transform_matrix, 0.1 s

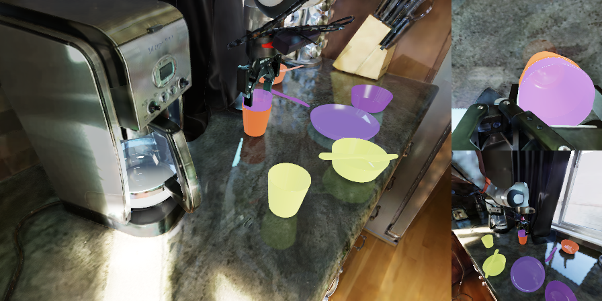R 630 -4 102, -2 -1 -100, 0 100 -1, 77. Camera 267 532 428, 52 -60 -61, -75 -67 1
matrix: -1.000 -0.002 -0.018 0.630 -0.001 1.000 -0.014 -0.004 0.018 -0.014 -1.000 0.102; gripper: 0.077

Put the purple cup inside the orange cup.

matrix: -1.000 0.001 -0.012 0.637 0.001 1.000 -0.013 -0.004 0.012 -0.013 -1.000 0.088; gripper: 0.037
